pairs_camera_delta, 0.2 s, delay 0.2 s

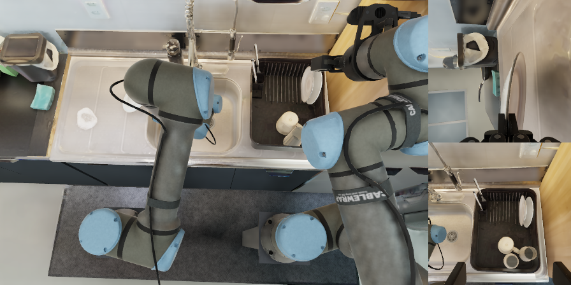R 288 -176 694, 1 -16 99, 100 3 0, 88. L -282 -194 1239, -95 -15 29, 22 35 91, 5. Camera 1204, -1 -31 -95

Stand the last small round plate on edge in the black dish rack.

L: position x=+42 y=+7 z=-14 rotation rx=-1.4 ry=+2.2 rz=+5.1 grip=-5
